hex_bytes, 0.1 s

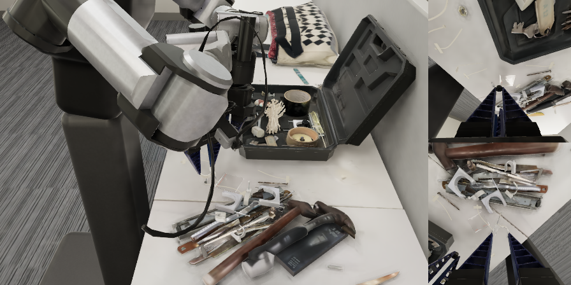R -25 590 742, 8 99 -11, -79 -1 -61, 35. L 29 591 855, -8 98 -19, 91 0 -41, 15. Camera 670, -1 57 82, 100 1 0

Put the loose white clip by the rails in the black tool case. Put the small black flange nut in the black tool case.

7F97E57F6800800800FFF8568017EB800800800FFF
